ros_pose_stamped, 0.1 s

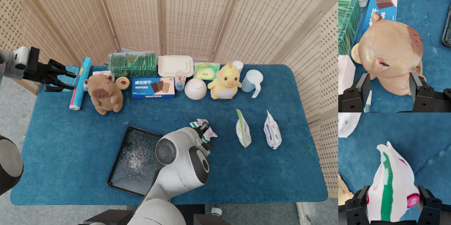R 448 -158 95, 40 -43 -81, -55 59 -59, 52. L 613 394 204, 11 -70 -71, -99 -16 0, 45. Camera 242 -30 869, 35 2 -94, 4 -100 0
right_pose: {position: {x: 0.4480, y: -0.1577, z: 0.0953}, orientation: {x: -0.349, y: 0.884, z: -0.289, w: 0.111}}
right_gripper: {position: 0.0524}
left_pose: {position: {x: 0.6130, y: 0.3939, z: 0.2042}, orientation: {x: 0.704, y: -0.598, z: 0.292, w: 0.247}}
left_gripper: {position: 0.0452}

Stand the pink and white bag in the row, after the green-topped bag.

right_pose: {position: {x: 0.4529, y: -0.1663, z: 0.0893}, orientation: {x: -0.345, y: 0.886, z: -0.290, w: 0.110}}
right_gripper: {position: 0.0526}
left_pose: {position: {x: 0.6129, y: 0.3939, z: 0.2042}, orientation: {x: 0.704, y: -0.598, z: 0.292, w: 0.248}}
left_gripper: {position: 0.0450}
